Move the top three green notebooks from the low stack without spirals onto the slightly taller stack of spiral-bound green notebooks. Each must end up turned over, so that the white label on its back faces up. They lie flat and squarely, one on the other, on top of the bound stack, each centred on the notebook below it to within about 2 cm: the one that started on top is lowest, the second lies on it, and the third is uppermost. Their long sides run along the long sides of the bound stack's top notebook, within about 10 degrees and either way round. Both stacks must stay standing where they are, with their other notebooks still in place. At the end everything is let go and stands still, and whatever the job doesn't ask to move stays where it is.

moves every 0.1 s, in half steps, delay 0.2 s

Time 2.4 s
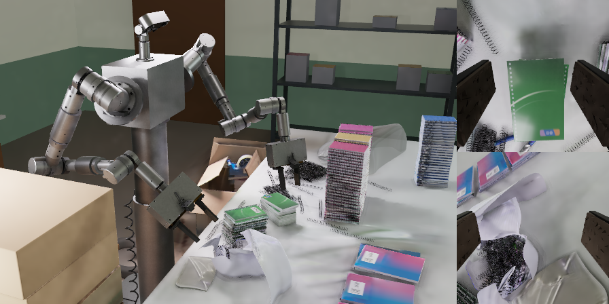C520 R482679587573563473440540431078e355656658 L555689688513597479414500449057e512654780

hold
hold
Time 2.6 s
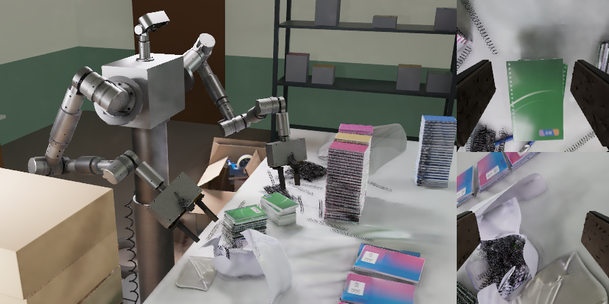C520 R482679587573563473440540431078e355656658 L555689688513597478414500449057e512654780

hold
hold
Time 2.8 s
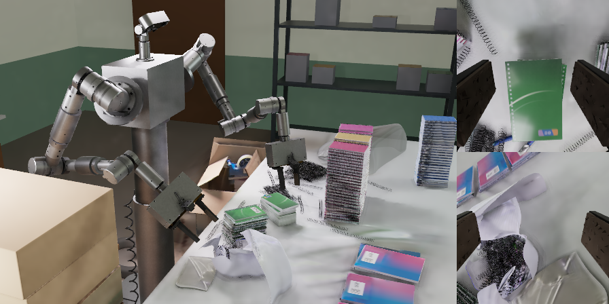C520 R482679587573563473440540431078e355656658 L555689688513597478414500449057e512654780

L500508494500500500487
L502516489500500500487
L504538477
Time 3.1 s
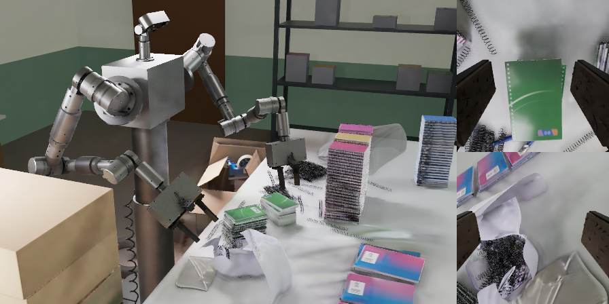C520 R482679587573563473440540431078e355656658 L555689688513597478414500449049e512654780

L507556468500502500500
L507562466e512488493
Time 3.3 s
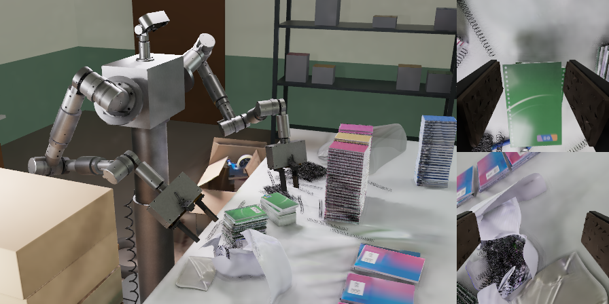C520 R482679587573563473440540431078e355656658 L556695684513597478414500449045e512653779

L509566465e514486493
L508558480
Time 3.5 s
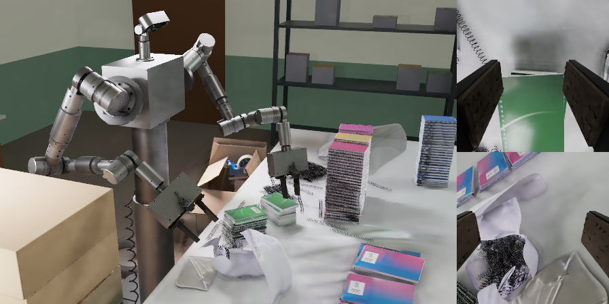C520 R482679587573563473440540431078e355656658 L555700681512597478413500451045e512653778

L502546493
L500534500
